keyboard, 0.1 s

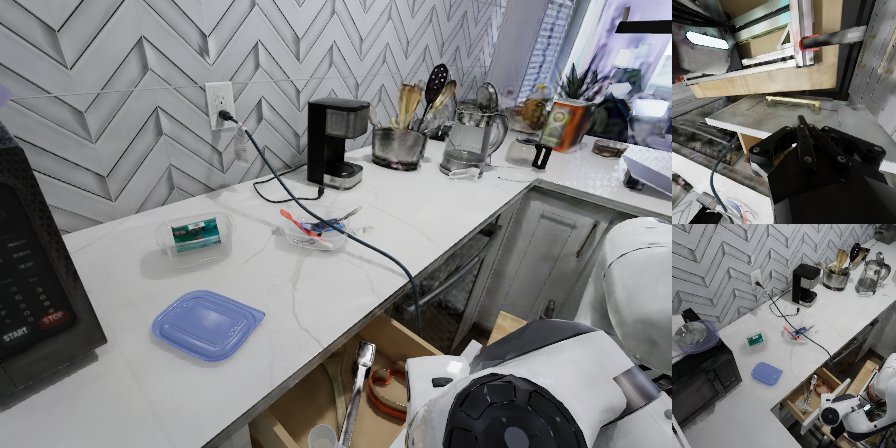R 152 501 211, 15 92 35, -68 35 -64, 0. Camera 446, 3 52 86, 100 -5 0

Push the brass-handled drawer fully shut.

> a4 f1 w4
